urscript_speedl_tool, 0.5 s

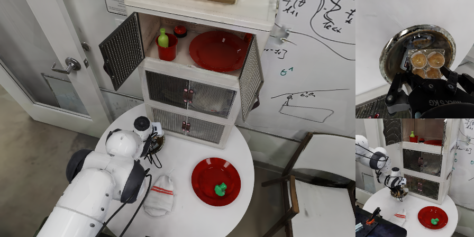R -177 1160 619, -7 95 30, -82 -22 53, 87. Camera 1224, 0 84 54, 100 0 0

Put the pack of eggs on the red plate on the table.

speedl(in_tool([0.000, 0.000, 0.001, -0.01, 0.01, 0.00]), a=5)
rq_move(126)
